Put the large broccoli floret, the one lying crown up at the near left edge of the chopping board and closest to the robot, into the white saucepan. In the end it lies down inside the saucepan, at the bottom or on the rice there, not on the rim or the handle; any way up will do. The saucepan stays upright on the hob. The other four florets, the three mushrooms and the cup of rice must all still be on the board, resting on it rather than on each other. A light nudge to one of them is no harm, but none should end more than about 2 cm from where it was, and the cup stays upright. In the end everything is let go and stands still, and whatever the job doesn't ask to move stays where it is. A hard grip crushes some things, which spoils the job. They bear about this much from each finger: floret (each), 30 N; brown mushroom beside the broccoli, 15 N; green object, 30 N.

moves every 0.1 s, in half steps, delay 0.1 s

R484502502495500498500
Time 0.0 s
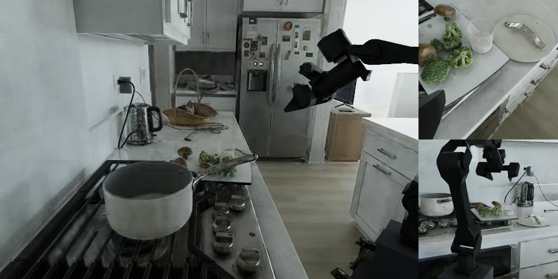C518 R563539450444565552569500573085

R469506504491500495500
R433522505483502490500
R406538508477502486500
R390556501475504482495
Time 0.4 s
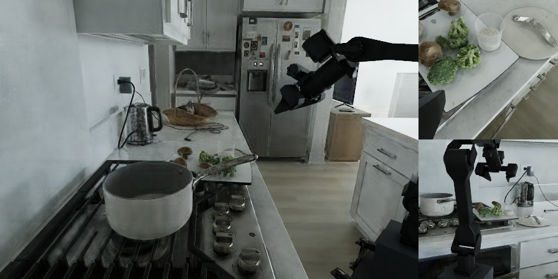C518 R554542451448572547569503573085

R390566495477504481495
R394576484481502480495
R399584480484504481500
R414588479486502482500
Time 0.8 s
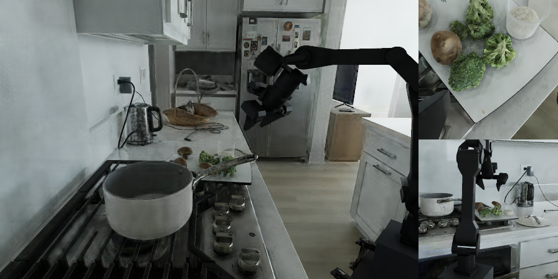C518 R532556448460584536571504571079

R425590479490502485500
R454570488494502490500
R475548497498502494500
R492520501
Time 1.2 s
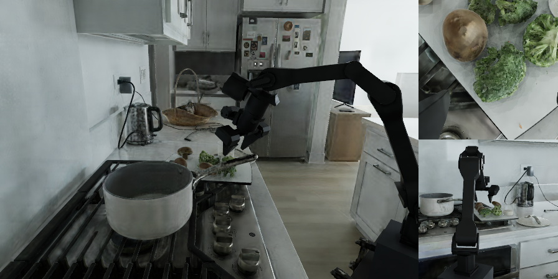C518 R520573444469590531571501570079

R498504501
hold
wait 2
R494508507504502505500
R488518513507504508500
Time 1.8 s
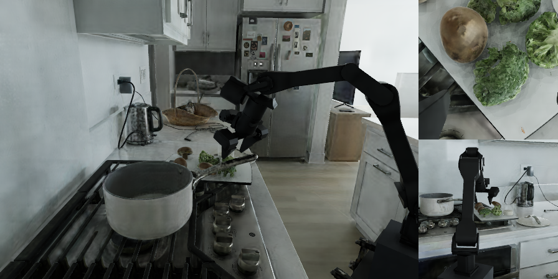C518 R519574445469590531572500570079

R484540519510506509500
R482554520511506511500
R489552515509504507500
R495546509506502504500
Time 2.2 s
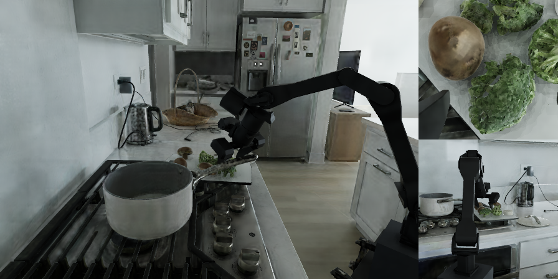C518 R517582448465585538574500567079

R500534504
R501528502
R501516502500502500495
R500506500500500500495
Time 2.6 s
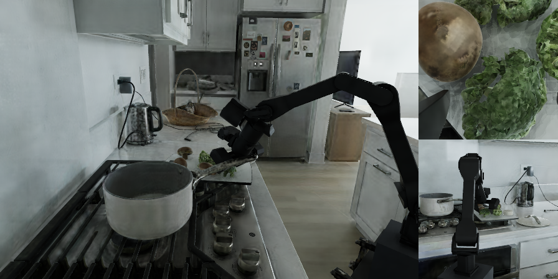C518 R516589449464584540575500567078

R500502500500500500492
R500502500500500500492
R500500500500500500492
R500502500500500500492
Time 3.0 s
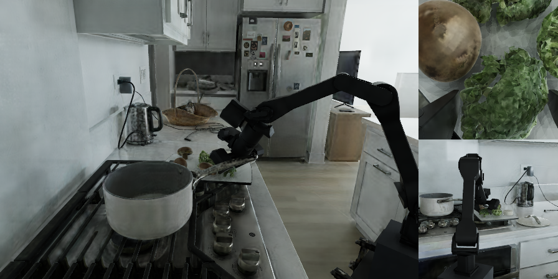C518 R516589449464584540575500566062

R500500500500500500492
R500500500500500500492
R500500500500500500492
R500500500500500500495
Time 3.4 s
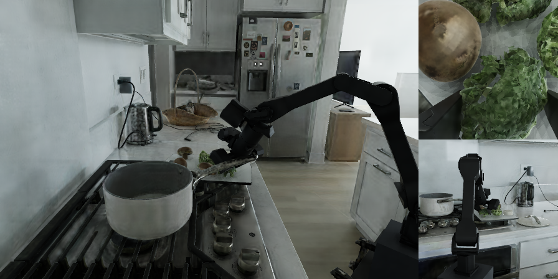C518 R516589449464584540575500566055

R500502500500500500492
R500500500500500500495
R500502500500500500495
R499484498500500500506
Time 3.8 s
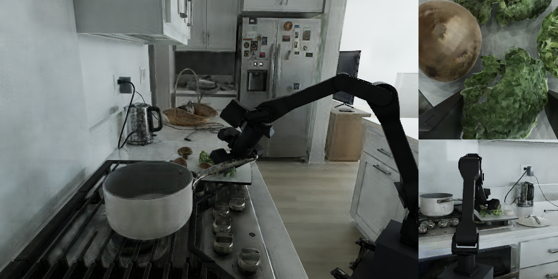C518 R516589449464584540575500566053

R500468496
R490430487499496503500
R482402477500494504500
R462390455497486510500
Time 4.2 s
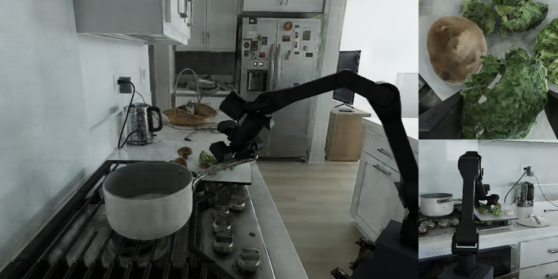C518 R515580448463584540574501567053

R449396437497480514500
R435416418496474517500
R428434406494472517500
R421452396493468520500
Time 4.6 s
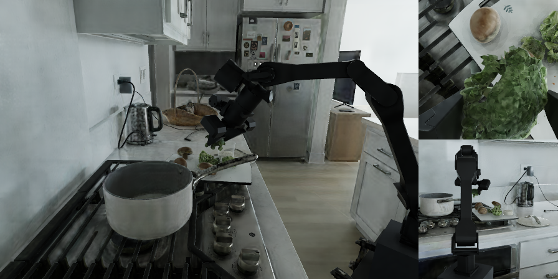C518 R504561434450581531563510577053

R424464391493468520500
R428474387492466518500
R431480381492466518500
R440488384492468518500
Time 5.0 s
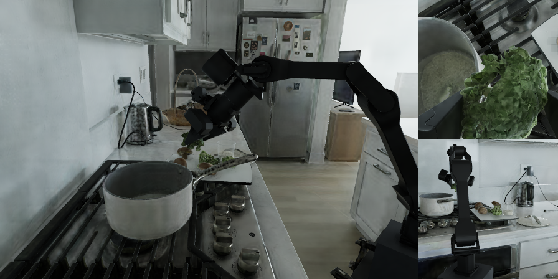C518 R489555412435574514543521588053

R445494386492468518500
R463500418494478511500
R478500446497486508500
R491500478499494503500
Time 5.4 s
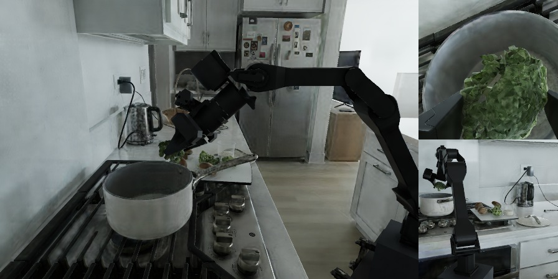C518 R479555392427568497523529593053

R497498493
hold
hold
hold
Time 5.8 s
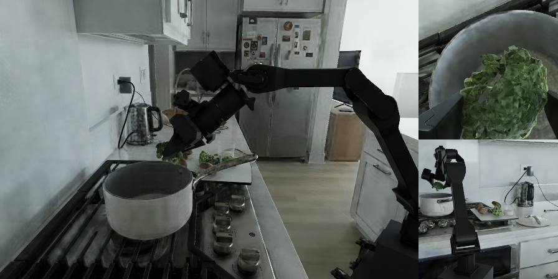C518 R479555390426567496522529593053

hold
R486500493496500506500
R472496485491500510500
R447494470485502517500
R430492455478502520500
R428510456473502519500
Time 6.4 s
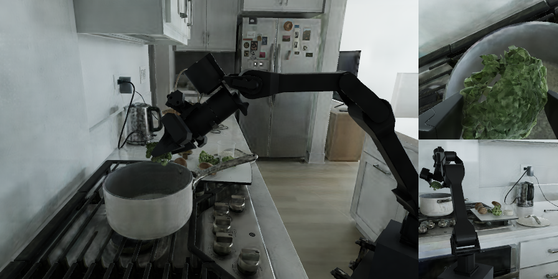C518 R471554386421561492520537591053

R434530464474502515500
R446560485478506505500
R457576496481506497500
R471586508485508489500
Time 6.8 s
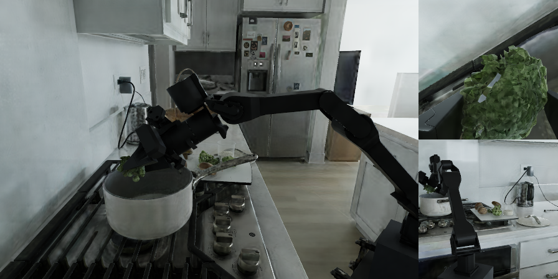C518 R459562380416553485519553583053

R478588515488508487500
R487568516492508490500
R493554514494506491500
R496538510495504493500
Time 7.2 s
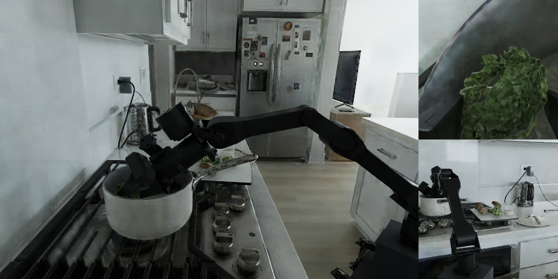C518 R456578383420558486527557577053

R497530510496504495500
R498516505
R498504501
hold
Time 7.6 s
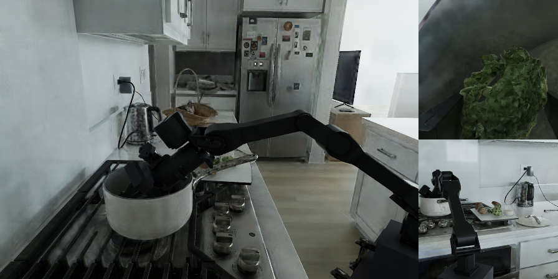C518 R456583384421560486530558576053

hold
hold
hold
R501502502500500500522
R501502502500500500522
